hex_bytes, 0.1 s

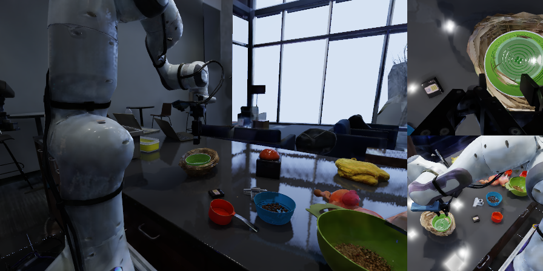R -37 211 855, -6 98 -19, 11 19 98, 47. Camera 370, 0 21 98, 100 2 0

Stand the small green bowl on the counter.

7FA8667FF7F280286285E
